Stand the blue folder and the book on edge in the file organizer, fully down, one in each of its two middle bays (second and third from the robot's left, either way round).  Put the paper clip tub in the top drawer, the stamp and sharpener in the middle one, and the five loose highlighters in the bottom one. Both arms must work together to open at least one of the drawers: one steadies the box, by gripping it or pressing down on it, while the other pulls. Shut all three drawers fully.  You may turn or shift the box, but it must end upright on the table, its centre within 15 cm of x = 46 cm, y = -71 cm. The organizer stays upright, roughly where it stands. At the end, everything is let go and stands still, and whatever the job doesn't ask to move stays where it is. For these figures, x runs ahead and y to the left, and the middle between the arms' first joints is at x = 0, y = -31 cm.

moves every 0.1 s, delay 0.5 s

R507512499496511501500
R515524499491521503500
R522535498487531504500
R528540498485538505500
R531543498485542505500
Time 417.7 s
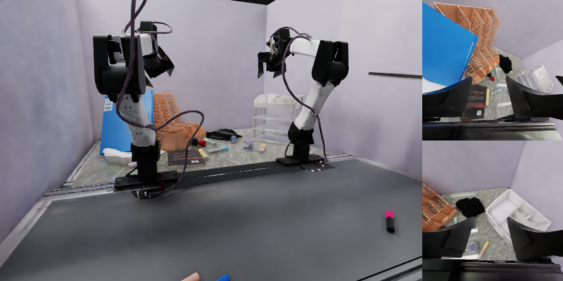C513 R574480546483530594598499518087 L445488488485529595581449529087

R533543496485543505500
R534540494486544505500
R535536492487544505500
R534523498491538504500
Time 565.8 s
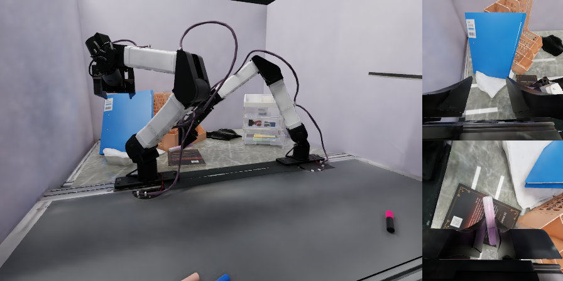C513 R468557473433568469445483582024 L410504462475530592597500526086

R567482545503521504490
R569485544503521503490
R572488542503520502490
R574492537502518501490
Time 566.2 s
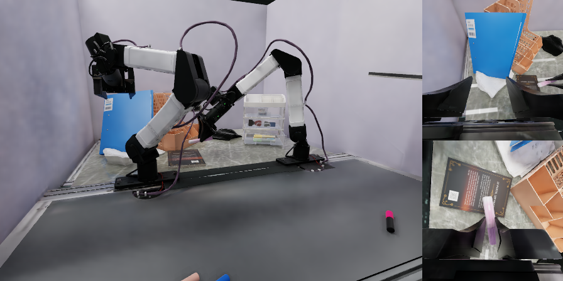C513 R488552487426566484463480590024 L410504462475530592597500526086

R575495533501516500490
R574496531500515499490
R573497529500514499490
R572499526500513499490
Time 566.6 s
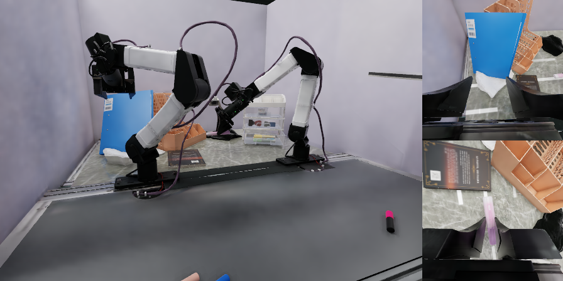C513 R508547502422563504485476596024 L410504462475530592597500526086

R572501524499512499490
R570501523499511499490
R568499523499511500490
R565494526500510500490
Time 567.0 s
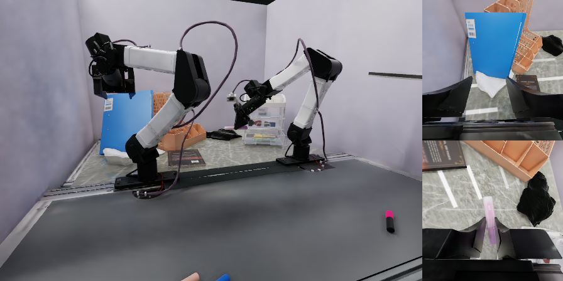C513 R531544518425561523508473596024 L410504462475530592597500526086

R545500522501506501490
R527508515
R508522506
R499530504501496502490
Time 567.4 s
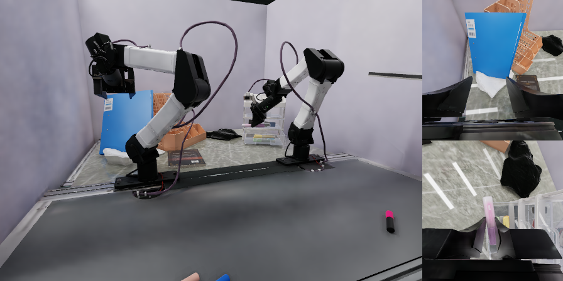C513 R556544530432562538527473592024 L410504462475530592597500526086

R499535504502498502490
R500537503
R500527505503499501490
R500518507504499501490
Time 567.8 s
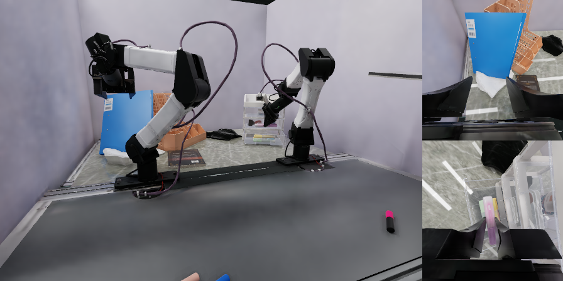C513 R572545538437563545536473589024 L410504462475530592597500526086

R499508505504499501490
R499503501503500501490
R499502498
R499502496
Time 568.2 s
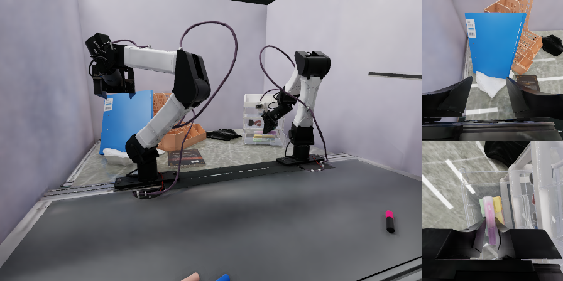C513 R572557538436564542534475591024 L410504462475530592597500526086

R499503494
R499503493
R499502494
R499500496
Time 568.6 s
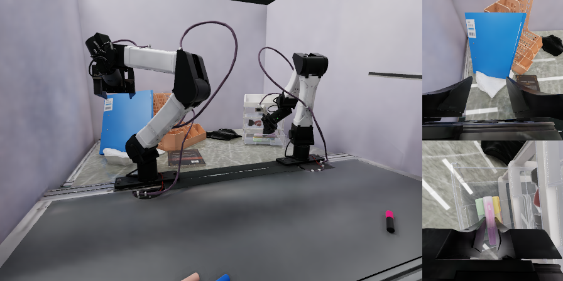C513 R572559541436563544534472590024 L410504462475530592597500526086

R499497499
R499497500
R500496500
R500497501
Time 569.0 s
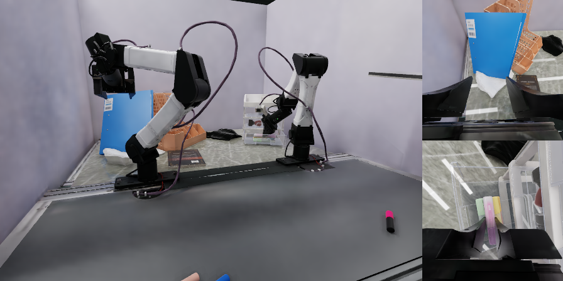C513 R572560540436563544534472590024 L410504462475530592597500526086

R500498500
hold
hold
hold
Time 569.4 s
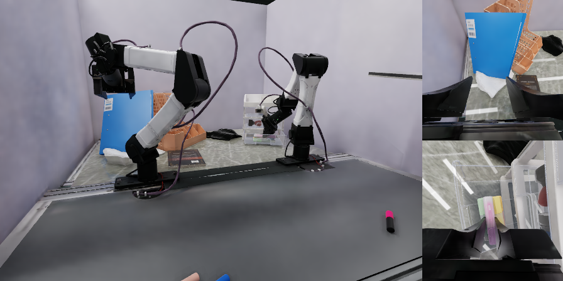C513 R572561539435563544534472590024 L410504462475530592597500526086

R500500500500500501514
R500500500500500501510
R500500500500500500511
hold
R499488497
R499474495
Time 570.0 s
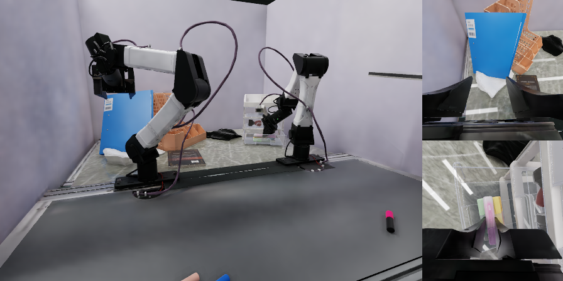C513 R572560540435562544534472590024 L410504462475530592597500526086

R497461487498500496500
R497453483497501492500
R496468474493502481486
R496490463488504471486
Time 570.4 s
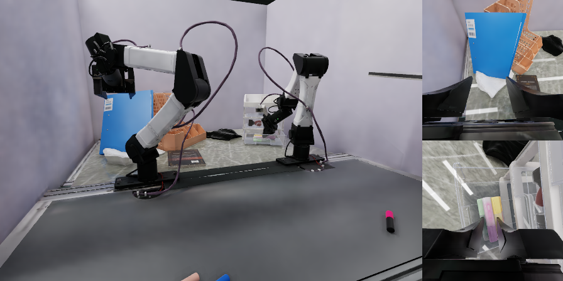C513 R572559540435561544534472590034 L410504462475530592597500526086

R500511455483506463479
R507518454482509459489
R514518461487511458483
R517516468492512459490
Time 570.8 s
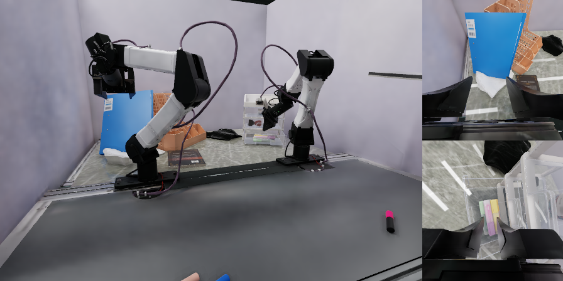C513 R570547537435561546533468589033 L410504462475530592597500526086

R520526482502513467495
R520536495509513474500
R522538510514512480500
R519533522517510484500
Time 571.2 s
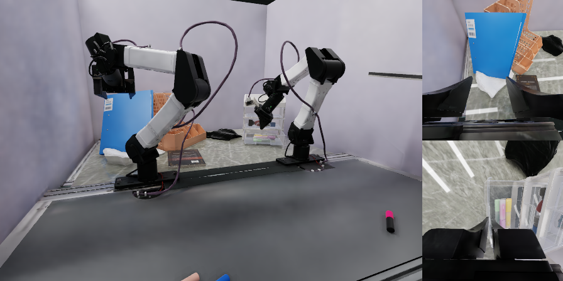C513 R564548524454581535521472594008 L410504462475530592597500526086

R513514541520508488500
R510501552522506491500
R512494559525505490500
R515492563527504488500
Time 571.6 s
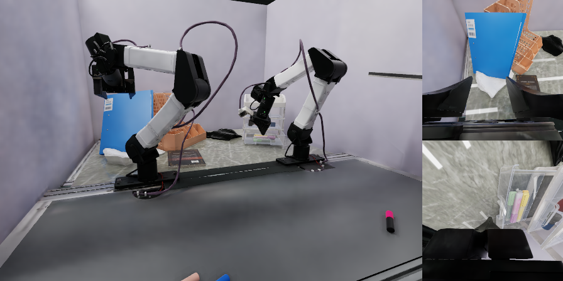C513 R565557515479592534517469594000 L410504462475530592597500526086

R517493564527504486500
R518491567529504485500
R517486565528504486500
R515482560527504487500
